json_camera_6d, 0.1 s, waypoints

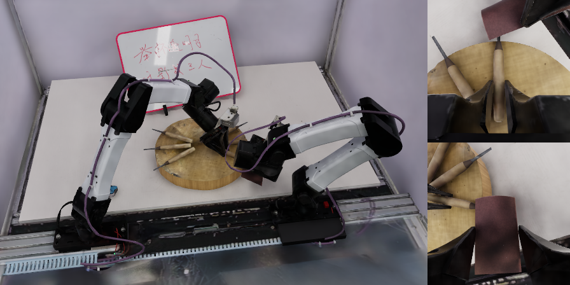R 127 69 1323, -3 -11 99, 91 41 7, 66. L 37 25 1387, 69 70 17, -46 61 -65, 15. Camera 1041, 0 -72 -69
{"right": {"position": [0.127, 0.069, 1.323], "rotation": [0.420, -0.904, -0.085, 0.907, 0.415, 0.073], "gripper": 0.066}, "left": {"position": [0.037, 0.025, 1.387], "rotation": [0.559, -0.376, -0.739, -0.456, 0.605, -0.653], "gripper": 0.015}}

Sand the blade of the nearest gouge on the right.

{"right": {"position": [0.135, 0.031, 1.362], "rotation": [0.370, -0.869, -0.329, 0.929, 0.345, 0.133], "gripper": 0.046}, "left": {"position": [0.026, 0.050, 1.400], "rotation": [0.630, -0.355, -0.691, -0.447, 0.562, -0.696], "gripper": 0.000}}
